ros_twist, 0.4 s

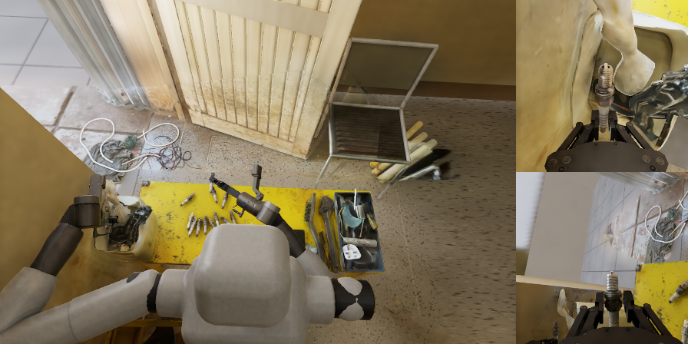R 419 148 276, 56 80 -22, 16 -37 -92, 23. L 230 499 302, 15 27 -95, 21 -95 -23, 11. Camera -38 -11 1284, 44 -1 -90, 3 -100 2

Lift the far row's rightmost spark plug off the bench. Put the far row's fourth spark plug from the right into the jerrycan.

right_twist: {linear: {x: -0.012, y: 0.054, z: 0.052}, angular: {x: 0.38, y: -0.10, z: -0.04}}
right_gripper: {position: 0.000}
left_twist: {linear: {x: -0.049, y: 0.032, z: -0.092}, angular: {x: 0.01, y: 0.11, z: 0.04}}
left_gripper: {position: 0.000}
